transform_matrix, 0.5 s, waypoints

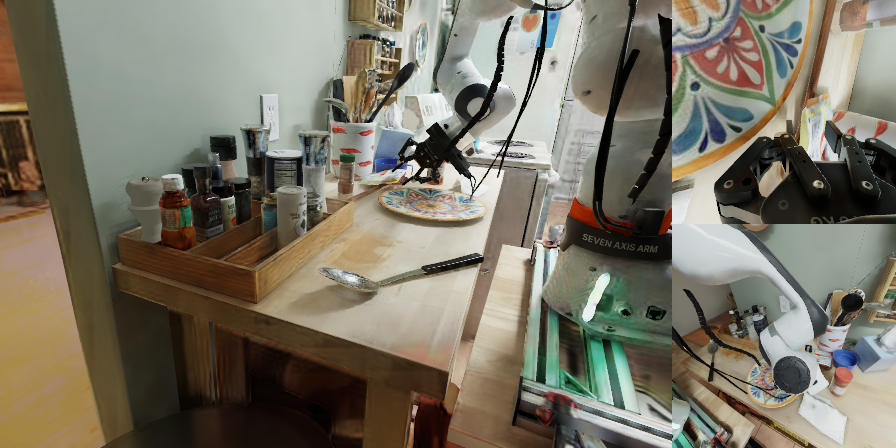R 451 -397 43, 71 12 -69, 68 10 72, 44. Camera 109 649 293, 43 -83 -35, -88 -47 3
matrix: -0.161 0.681 0.714 0.451 0.987 0.104 0.123 -0.397 0.009 0.725 -0.689 0.043; gripper: 0.044

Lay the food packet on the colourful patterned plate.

matrix: -0.162 0.688 0.707 0.470 0.987 0.109 0.120 -0.399 0.006 0.717 -0.697 0.029
